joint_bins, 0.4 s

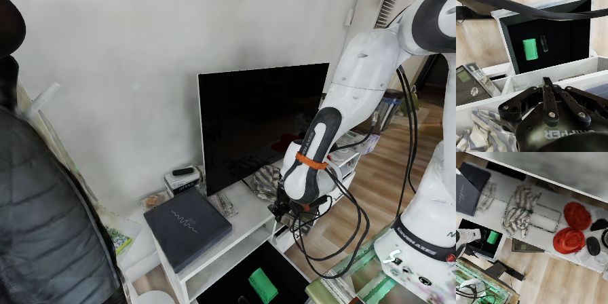R joints 25 19 13 -158 33 182 7, 307 209 610, 0 10 -99, 4 99 10, 0. Camera -28 632 1222, 75 -41 -52, -47 -88 2

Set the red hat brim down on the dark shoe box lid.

36 121 183 121 135 127 100 1
